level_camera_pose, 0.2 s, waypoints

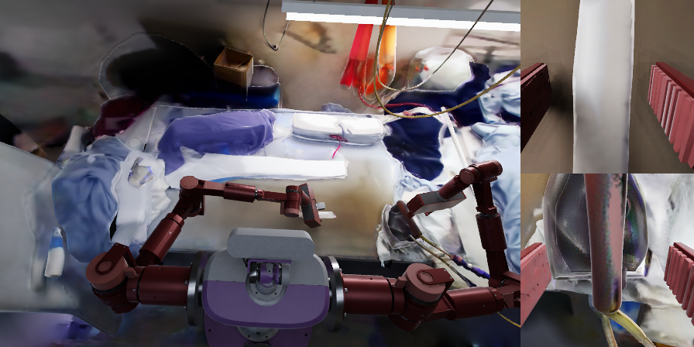R 639 1018 406, 0 100 -1, 98 0 18, 62. L 280 1163 459, 48 88 5, 11 -1 -99, 51. Camera 1179, 2 87 49, 100 -3 0
R660755352500600499598500518062 L570791365548588505511499401051

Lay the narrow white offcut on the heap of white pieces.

R660754352500600498598500518062 L570791365547588505512499401009
